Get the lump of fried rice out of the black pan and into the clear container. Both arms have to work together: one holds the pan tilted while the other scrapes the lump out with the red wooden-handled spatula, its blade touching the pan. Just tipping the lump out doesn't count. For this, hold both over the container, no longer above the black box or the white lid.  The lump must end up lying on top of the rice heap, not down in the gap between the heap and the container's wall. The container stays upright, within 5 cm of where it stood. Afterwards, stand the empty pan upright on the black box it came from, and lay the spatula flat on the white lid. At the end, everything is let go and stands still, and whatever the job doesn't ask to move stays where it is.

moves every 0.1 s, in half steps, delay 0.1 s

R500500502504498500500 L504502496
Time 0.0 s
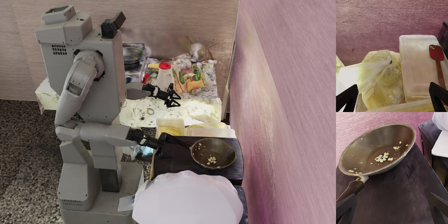C535 R510786571593535491480531407089e357779612 L521787694593535491491500400089e363779705

R497508506508498501500 L506508495502500502500
R499510508518496500494e488502461 L513514485502502504490
R499510512524494502494e487504449 L518518478501502506490
R497512514528490501492 L525524469503504508489
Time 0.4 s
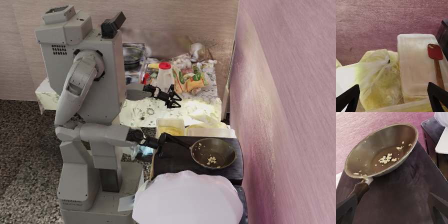C535 R510785573594533496482541410085e357779611 L523788692592537490489500401082e365779704

R497516514534490501500 L531528465503504510495e542516502
R500518520538490500494e499504474 L536532456503506510492
R502516524538490500500e496504460 L542534456503506510495
R499512512520492502500 L528522475503502506500
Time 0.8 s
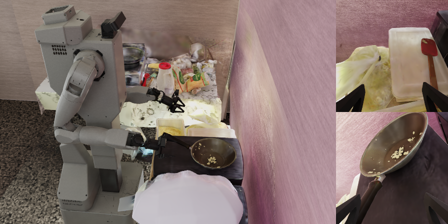C535 R511786576595531511489562423077e357780606 L529795683589543487486499401070e372782703

R496514502518494502500 L527522473503502508494
R500512516530492499500e497502472 L530530463505504510494
R500512518524492500500e492500459 L525526469503504508500
R497516512520492502493 L531518467503504506495
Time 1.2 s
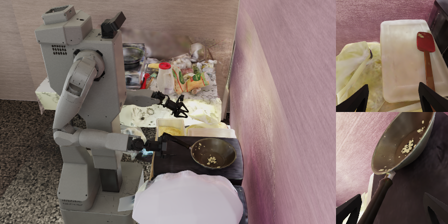C535 R511786579594526521493575435076e357780601 L534800676586548485482500402062e380785701

R497514508528492503493 L535528464503504508495
R497516512522494504500e496500476 L526530473503502508500
R502514518522498504500e495500472 L529520465501504508494e542508500
R498514520529496505500 L532526461503504510494e550508501
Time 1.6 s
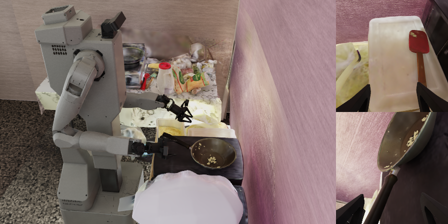C535 R512787581593522529495585448070e358781597 L540805669584552483480500402056e389786699

R497512506521498506500 L526526473505504508500
R498518518523498510492e499500490 L532518475503504506495
R503512526531500511492e499500486 L533528467503504510495
R500510518521498508495 L524530474503502508500
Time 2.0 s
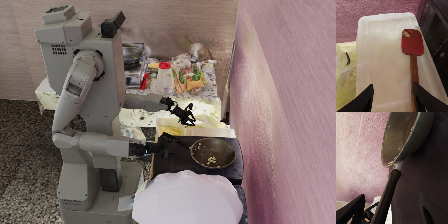C535 R512788584592520533492593465064e358781595 L546810662580557481477500403048e396788698

R499514510521500508500 L529520463501504506494
R500514518527500509500e499500494 L530524463503504508494
R500512520523502508500e494498480 L523530472503504510500
R498514520519498508492 L524516474503502506500e538500502
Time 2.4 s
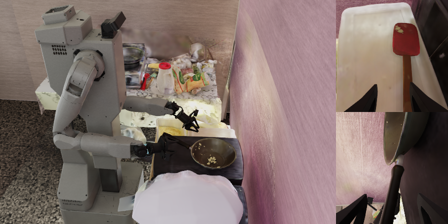C535 R513789587591519536487598482062e359781595 L551816655576562480474500403040e404788695

R497514510519500510492 L522516478502502504500e537500506
R499514512521500510495 L520520480503504506500
R499508514517500506500e494498482 L513514493
R499508514513500505500e491498471 L512510495
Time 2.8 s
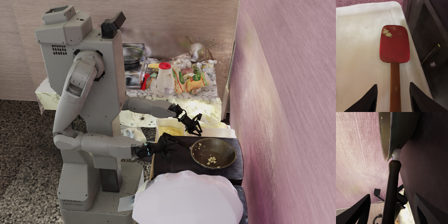C535 R514790589591518538482598495054e359782594 L555819649574564478472499404040e411788694

R495512509509498505500 L507510493502502504500
R496514502509500505500 L507512493e519500508
R497512508511500505500 L509508491
R497510510511500505500e495498494 L508506495
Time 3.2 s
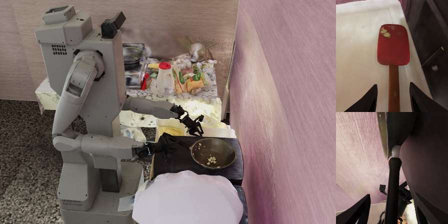C535 R514791590590518539480598502054e359781591 L556820647572565477471499404040e414788694

R497508510511500505500e495498490 L506510501502500504500
R497510510509498505500 L506510499
R496510504 L506504499e513500511
R496508502 Le507500513
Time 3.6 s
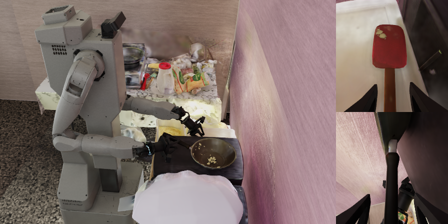C535 R514791592590517541478597509054e359781591 L558822645571566477471499404040e416787694

R496506502 L498502504
R496506502 L499504510
R496506502 L499504508
R496504502 L499504508
R498504502 L499504508
L499502506
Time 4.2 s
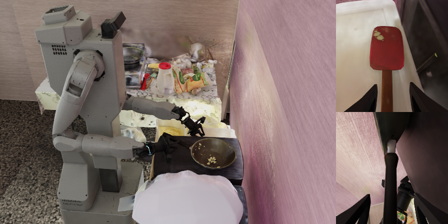C535 R514792592590517541477597509054e359782591 L558821644571566477470499405040e417787695

hold
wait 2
R504500504 L500506500
R511500505 L502510502
R523502508 L507518505
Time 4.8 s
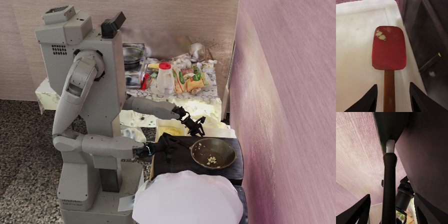C535 R514792592590517541477597509054e360782591 L558822645571566477470499404040e417787695

R534504515 L509524507
R527500511 L507516505
R523498508 L506512501
R521500508e515504490 L508510499
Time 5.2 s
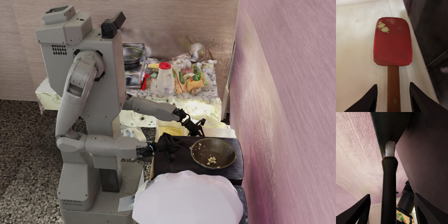C535 R519792594589517542477597509054e364783591 L558827647571567478471500404040e418787696

R521506508e515504488 L506512499500498500500
R515504509 L504508500
R516500500 L504506498e510500515
R516500500 L504506496e510500517
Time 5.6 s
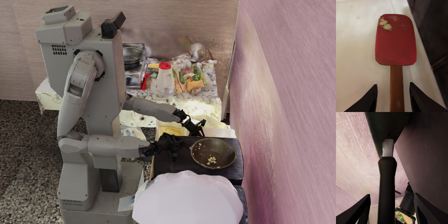C535 R522794597589517542477597510054e366784591 L559829647571567479472500404040e418787696

R514502503 L504506498
R510500501 L504504504
R508500503 L502504502
R508502503 L502504500
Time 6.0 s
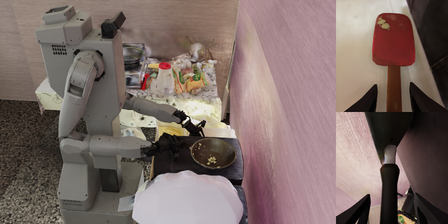C535 R524794597589517541477597509054e368784590 L559830646571567479472500404040e419787697

R506502501 L502504500
R506500499e501500490
L500504500
L498504500
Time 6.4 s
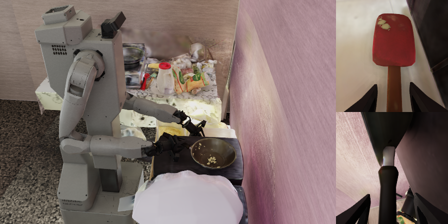C535 R525794597589518541477597509054e369785590 L560830647572566479472500404040e420787697

L498504500
hold
hold
R500498500500502500460 L500502500500500500461
R500500500500502500460 L500502500500500500461
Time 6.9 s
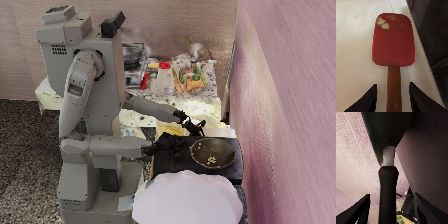C535 R525794597589518541477597509047e369785590 L560830647572566479472500404033e420787697

R498500500500500500460 L498502498498500500475
R498502500500500500478 L500500498498500500484
R498502500500500500478 L498500498500500500484
R500500502500500500478 L500500498500500500484
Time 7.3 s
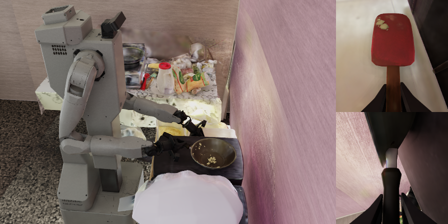C535 R525794597590517541477597510022e369785590 L560830647572566479472500404017e420787698

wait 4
R500498500 L498492500500502500490
R500494500 L498484502502504500490
R500490500 L497470510506510497490
R500486500 L502454516509514493490
R498478500 L503440534515522490490
R498470500 L507436548519526488490
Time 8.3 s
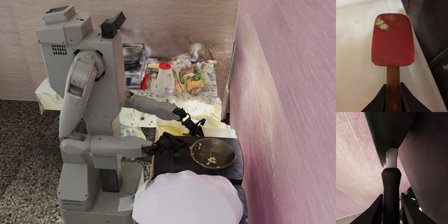C535 R525793597590518540476597509022e369785590 L558826648570567476464503407017e420787704

R494464505500496498490 L512434565523528486490
R489460511500492496490 L517434573523530484490
R493466509500494496490 L515452553515520488490e530472596
R487462513497490494490 L513450551517522488490e532464599
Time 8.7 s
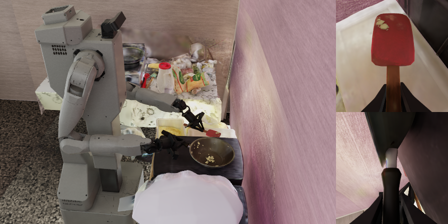C535 R523792598588523542472596507022e367784589 L558817658569566471449517416017e424783724

R480456520497486494490 L509446551519528488490
R484458518499488494490 L508454537513522489490
R480456522499486492490 L515450555517522486490e527454588
R473452527497482492490 L514444561519526486490
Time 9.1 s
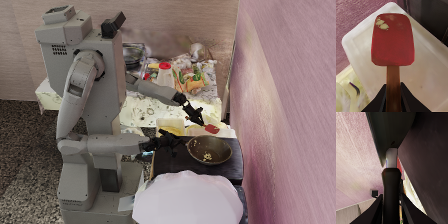C535 R519791601584526548469595502022e365783586 L558811665567566467438527427017e429776740

R478454522499484492490 L510452539513522489490
R474452525499484492490 L513450547517522486490e523448574
R469450531497480492490 L509446547521528484490
R456446541493472495490 L502444542521534484490
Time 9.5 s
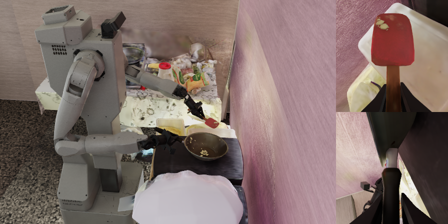C535 R513789605577531555467594494022e363782581 L559804673566565463429538441017e433768754

R450448545493468495490e488484423 L507444550522532482490
R448450547493468495490e491482412 L508444541522530478490
R446450546493468495490 L503446528520532478490
R444454548493466495490 L494454521518532482490
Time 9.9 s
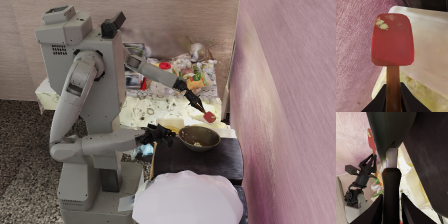C535 R501786614563538568466592480022e360779569 L559796682565564458424554464017e436755769

R446454547495468494490e509476411 L494456521518532482490
R445452552496466496490e518472398 L498452524520532480490
R439452552494464497490e529468389 L499452526520532480490
R440452548492462497490 L501450526520532480490
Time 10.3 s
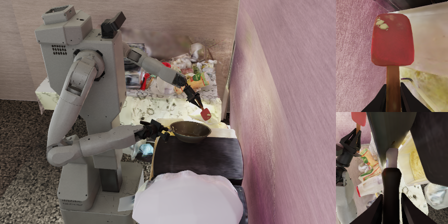C535 R489785623546545576468589466022e361775555 L556790685561563451425565489017e437745777

R444452548494464497490 L498452522518532480490
R451454549494468497490e557468408 L496454524518532480490
R453454551496470496490e567464405 L494456523518532482490
R458460544492472497490e577464408 L492458521520532482490
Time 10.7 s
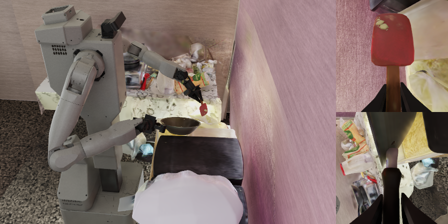C535 R477783631527553580474584453022e367771540 L555783690558562446434574514017e438736784

R463468536485474495490e577472428 L496458519518532480490
R485478528483482492490 L493466513516532478490
R497478528487490491490 L491474511516530476490
R501484530487492491490e566494479 L486482503516530476490
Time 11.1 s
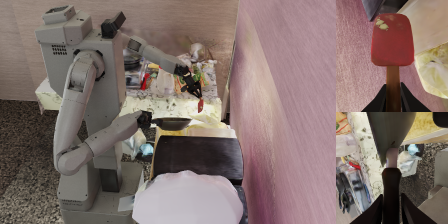C535 R470784636514566574481575437022e380766528 L554777694554561442450578537017e437728789

R501488532485492491490e576490474 L482486500514532477490
R505488528483492488490e586488473 L484486498512532477490
R512492521479494488490 L484488500514530477490
R516492519481496488490 L486488501514530477490
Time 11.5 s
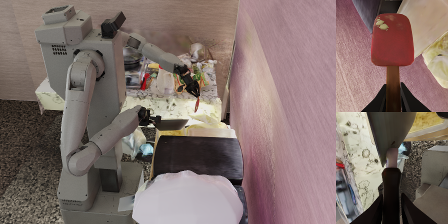C535 R467788641512576564485565426022e391765525 L550776694550559437473580553017e436724791

R512492523479494488490e676424434 L484486500514530477490
R508502521473494489490e717396434 L484486500512530477490
R508508521467494489490e759368440 L484488500512530477490
R510512519463494488490e777352453 L484488500514532477490
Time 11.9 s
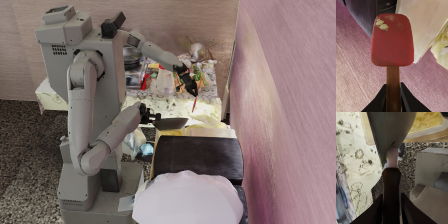C535 R466788644511580559488560421022e405761520 L547775695546558432498577564017e435721793

R510518515459494488490e794336465 L484490500514532477490
R511520507459494488490e785334472 L486488499514530479490
R512524499459496488490e773332477 L486488501514530479490
R515524490461498488490e745342480 L484488500512530477490
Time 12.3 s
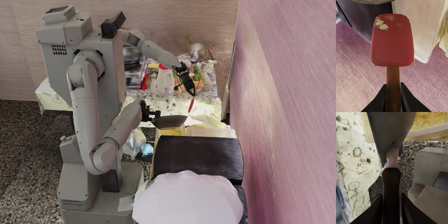C535 R465788649510582557490557419022e418756518 L544775695540558429524568569017e434718794

R517522484465498487490e719352482 L482488500512530477490
R520520480467500487490e693364485 L472494497512530477490
R522516478471500487490e668376487 L463494492510530475490e487488507
R524514476475500488490e644390490 L452494485510530475490
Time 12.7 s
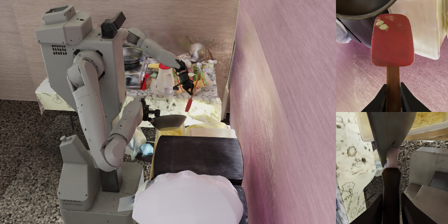C535 R464790650510585552492553415022e431750517 L539774695534558426549556567017e434716795

R526508475479502488490e618404492 L440502480508530477490
R526504479483502490490e594420493 L432510479508530477490
R526496483487502489490e572438497 L434504480508530475490
R525490491493500491490e550456499 L436504480508530475490
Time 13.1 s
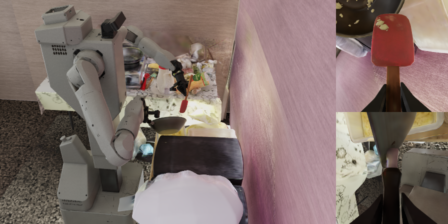C535 R464793647510589544492545411022e442742516 L529774692529557423571541557017e431712797

R526482499499500490490e528476501 L436502478508532475490
R521480508503500492490 L435506472508530475490
R511484511504500496490 L432510466506530475490
R507486509 L436514460504528478490
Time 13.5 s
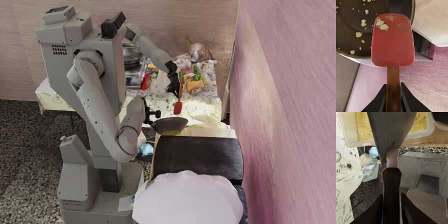C535 R466793646513590541493542410022e447737516 L517776688524557421587523543017e428709799

R507486509 L444514459504524481490
R511484509503500494490 L454510464502520484490
R509486509504500496490 L473502474499512492490
R505488508 L478502480499510494490
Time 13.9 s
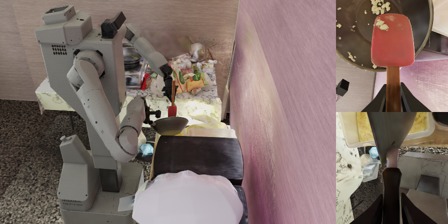C535 R467792646514590541493542410022e447737516 L508779682519557420595510530017e427709799

R501494506 L478502480501510492490
R498498502 L476502478499510490490
L478502478499508494490
L482504484500508496490
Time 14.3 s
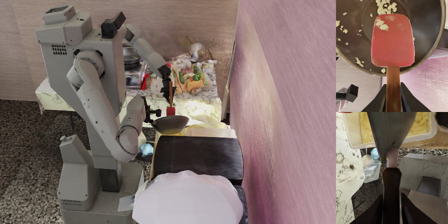C535 R467791647514590542494543410022e448737516 L504780679517557419597505524017e427710799

L488500485500506496490
L486500485500506496490
L484500485499506494490
L484500485499506494490
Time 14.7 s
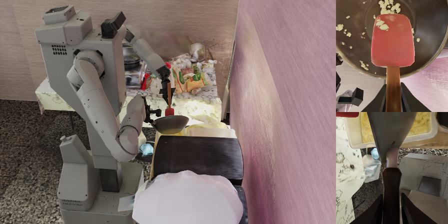C535 R467791647514589542494544410022e448737516 L503781677516557419598502521017e427711798

L487500489e506494499
L493498491e508494499
L503488494
L514480497
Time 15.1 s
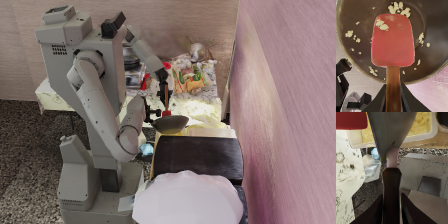C535 R467791647514589542494544410022e448737516 L499784676514557419598502518017e427711798

L508488497
L500494496
L498496496
L500496498
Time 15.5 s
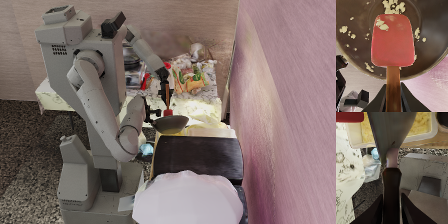C535 R467791647514589542494544410022e448737516 L500782676515557419598500518017e428711798

hold
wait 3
L503502492
L504504483
L509508469498500502490
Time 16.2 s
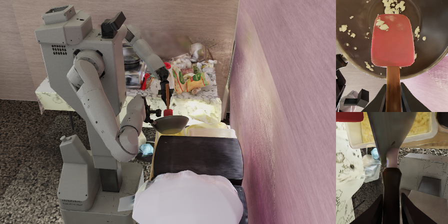C535 R467791647514589542494544410022e448737516 L500781675515557419598500519017e428712798

L512510457
L513510450
L513510450498500500490
L513510452496498502490e532532477
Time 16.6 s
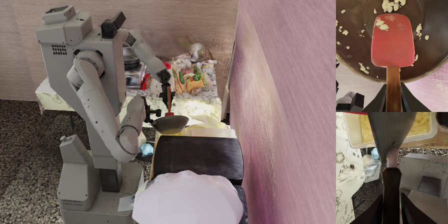C535 R467791647514589542494544410022e448737516 L503783668515556419598502519017e431719794

L513510452e536528478
L516508460
L523504466
L512512479
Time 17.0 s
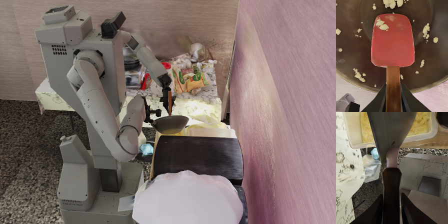C535 R467791647514589542494544410022e448737516 L504786660515556418598503520017e436725791

L499524492e516502494
L497530506e512488501
R500498504 L500530518500500500490
R505494508 L507526525
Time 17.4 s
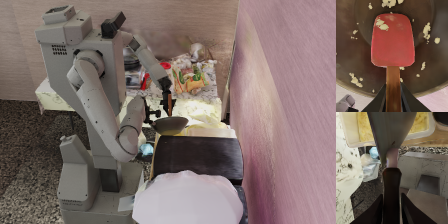C535 R466792646513590541493542410022e447737516 L504790658514554417598503519017e439726789

R503496506 L501532526
R498498504 L492536525496500500490
L488536525494500501490e499486506
L485540530492500501490e499484508
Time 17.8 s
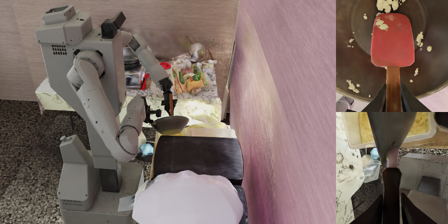C535 R467792646514590542493543410022e448737516 L505793662516551415598502520017e438725790

R500498504 L491534533492500499490
R502496504 L503520532487500495490
L499524532488500497490
L491530535488500499490
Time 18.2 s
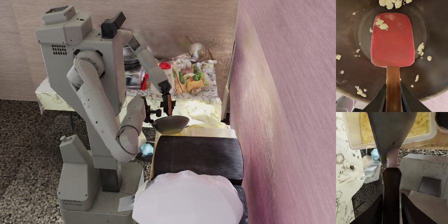C535 R468791647515589542493543410022e448737516 L504798667516543411598502519017e436723792

R496502498 L490526537490498499490
L486524538492500499490e495486507
R500504496 L485520536492500499490e497486506
R502504496 L494516537494502499490
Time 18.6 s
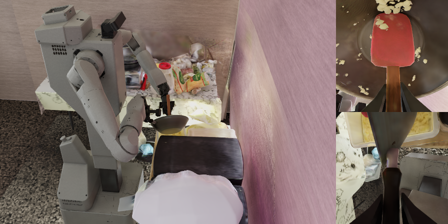C535 R466791647513589543494544410022e448737516 L502802674517535408598502519017e434722793

R508500495 L502512538494500497490
R504502496 L496516541
R500502496 L488518539498500500490
R500504496 L488516537
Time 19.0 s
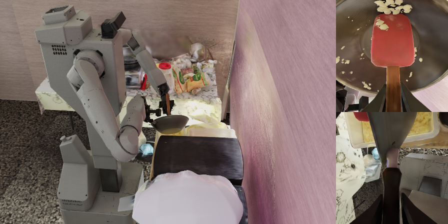C535 R467791647514589543494544410022e448737516 L502803680518530406598500519017e433720794

R500502496 L490514539
L490514539
L488514539500502500490
L488514539
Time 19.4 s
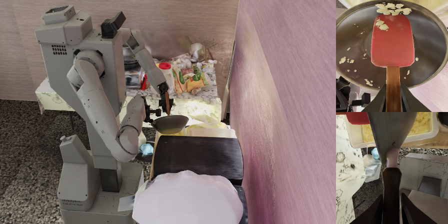C535 R467791647514589543494544410022e448737516 L501804687518529406598500519017e431718795

L488514539
L488512539504500502490
L488510541506500503490
L487494535
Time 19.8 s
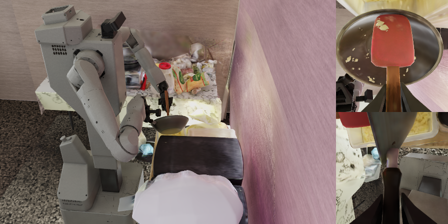C535 R467791647514589543494544410022e448737516 L500805694517529406598499518017e430715796

L491478531
L492468521
L493468513
L498480504
